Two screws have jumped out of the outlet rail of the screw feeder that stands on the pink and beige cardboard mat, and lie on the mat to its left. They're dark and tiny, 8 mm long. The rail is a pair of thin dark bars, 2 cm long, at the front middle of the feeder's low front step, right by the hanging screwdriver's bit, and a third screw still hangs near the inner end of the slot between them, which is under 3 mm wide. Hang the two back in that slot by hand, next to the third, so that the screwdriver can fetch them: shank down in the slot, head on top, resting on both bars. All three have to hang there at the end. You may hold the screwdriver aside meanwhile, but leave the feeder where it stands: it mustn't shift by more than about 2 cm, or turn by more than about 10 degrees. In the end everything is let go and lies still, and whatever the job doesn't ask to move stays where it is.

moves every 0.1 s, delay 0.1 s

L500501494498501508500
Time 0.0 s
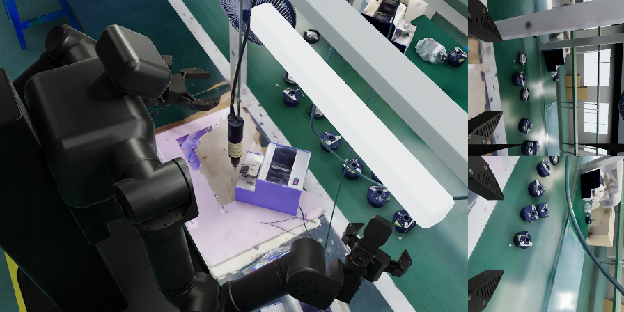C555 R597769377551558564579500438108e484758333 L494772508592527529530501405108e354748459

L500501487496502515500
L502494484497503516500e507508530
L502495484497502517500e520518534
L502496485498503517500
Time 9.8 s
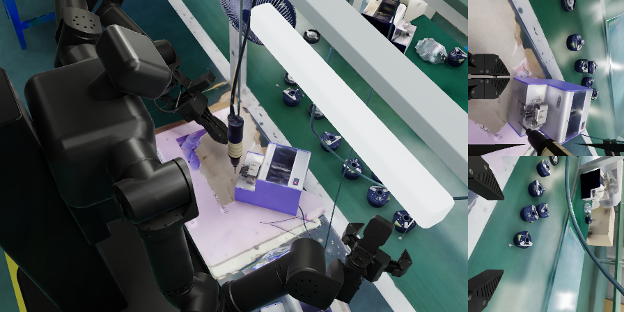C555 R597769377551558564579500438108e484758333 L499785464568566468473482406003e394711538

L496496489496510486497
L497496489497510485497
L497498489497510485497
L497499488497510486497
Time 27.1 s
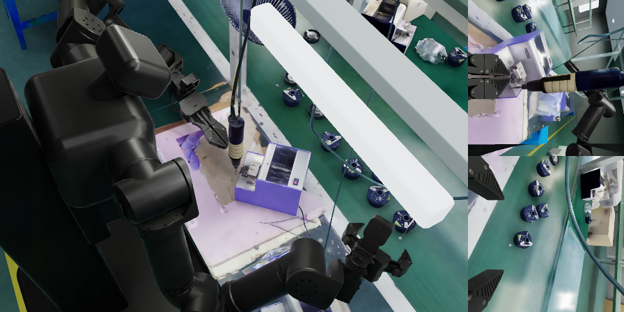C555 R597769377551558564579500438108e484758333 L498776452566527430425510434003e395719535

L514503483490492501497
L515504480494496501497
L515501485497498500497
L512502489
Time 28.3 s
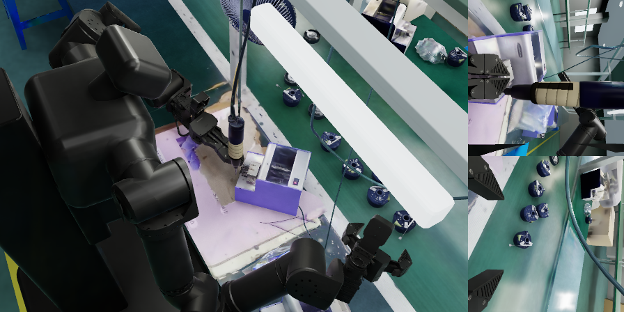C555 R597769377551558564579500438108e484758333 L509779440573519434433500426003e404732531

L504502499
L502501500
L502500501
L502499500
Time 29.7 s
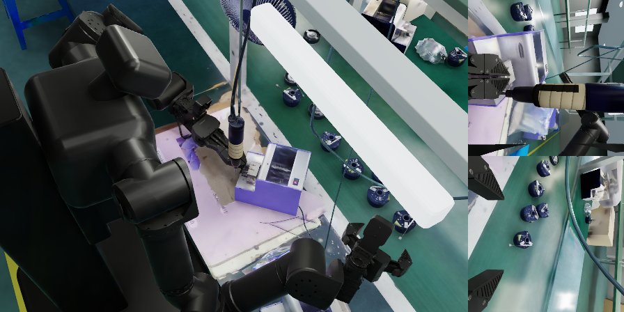C555 R597769377551558564579500438108e484758333 L511781440573519434433500426003e405734530

hold
L500502500
L499502499
L499502500
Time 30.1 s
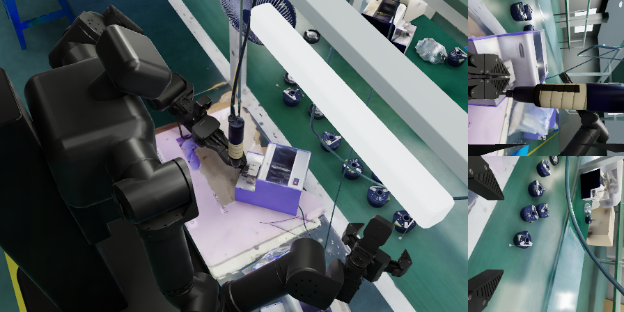C555 R597769377551558564579500438108e484758333 L511781439573519434433500426003e406734530

L499502500
hold
hold
hold
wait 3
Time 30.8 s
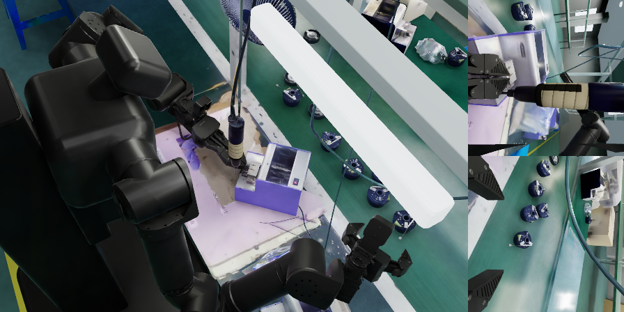C555 R597769377551558564579500438108e484758333 L510782439573519434433500426003e406734529

L500500500500500500514
L500500500500500500508
L500500500500500500506
hold
hold
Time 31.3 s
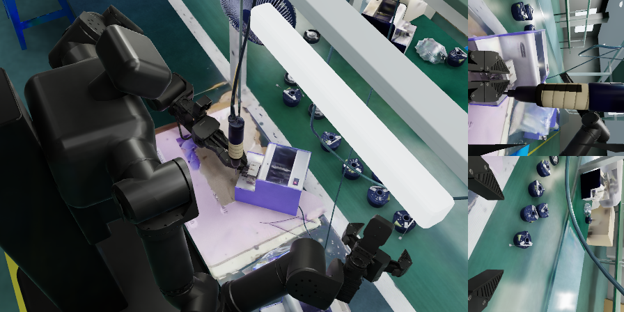C555 R597769377551558564579500438108e484758333 L511782439573519434433500426011e405734530

hold
L495497504
L490494509
L484492515
L481492518
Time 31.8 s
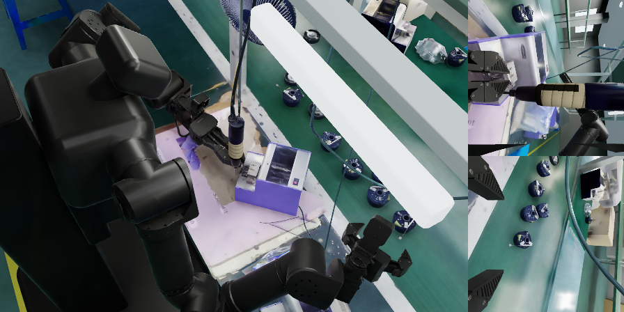C555 R597769377551558564579500438108e484758333 L508780442573519434433500426011e403732531

L481494519500500500519
L484495516500500500519
L487496513500500500515
L489496510500500500506
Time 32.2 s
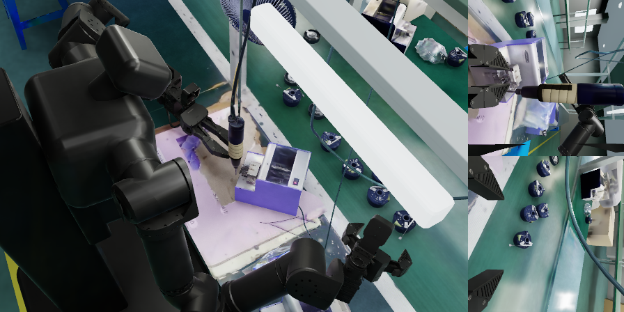C555 R597769377551558564579500438108e484758333 L501778449573519434433500426026e396726533

L491497508500500500516
L493498506500500500515
L494499506500500500512
L494499505
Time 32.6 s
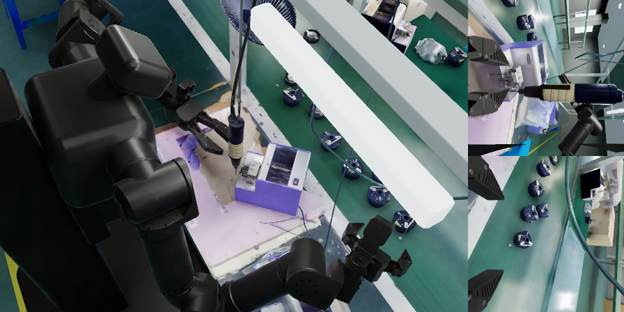C555 R597769377551558564579500438108e484758333 L498777452573519435433500426041e393723533

L494499505
L494499505
L496499504
L498499502
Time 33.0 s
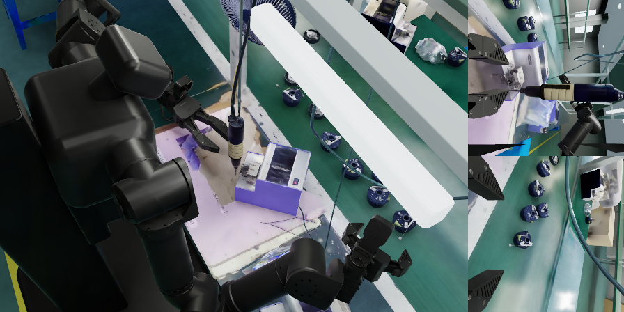C555 R597769377551558564579500438108e484758333 L496777454573519435433500426044e391722534

hold
hold
hold
hold
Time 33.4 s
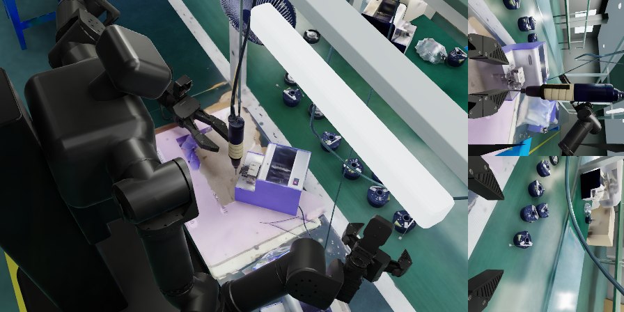C555 R597769377551558564579500438108e484758333 L496777455573519435433500426044e391722534

hold
hold
hold
hold
